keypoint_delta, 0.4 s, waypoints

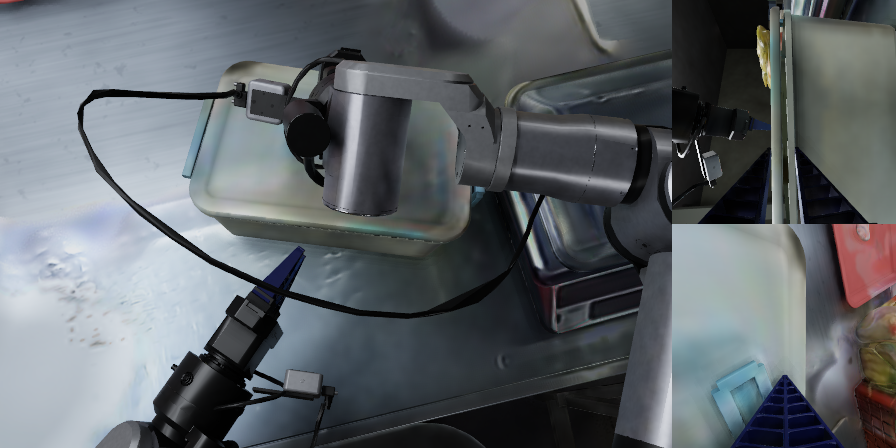R -4 717 365, -18 82 54, 13 -52 84, 0. L -44 734 158, 58 5 81, -1 100 -6, 25. Camera 914, 0 96 26, 100 0 0

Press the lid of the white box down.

R502490487507505492507506492 L500500500501505500501496500
